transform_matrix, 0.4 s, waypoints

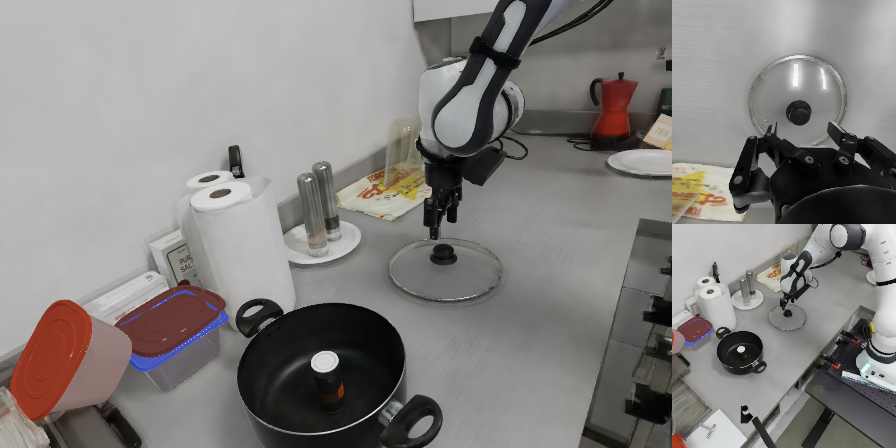R 588 -107 96, 0 0 -100, -3 100 0, 87. Camera 258 596 529, 60 -66 -45, -78 -62 -13
matrix: -0.999 -0.032 0.000 0.588 -0.032 0.999 -0.002 -0.107 0.000 -0.002 -1.000 0.096; gripper: 0.087

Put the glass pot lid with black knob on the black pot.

matrix: -0.999 -0.033 0.002 0.585 -0.033 0.999 0.002 -0.105 -0.002 0.002 -1.000 0.098
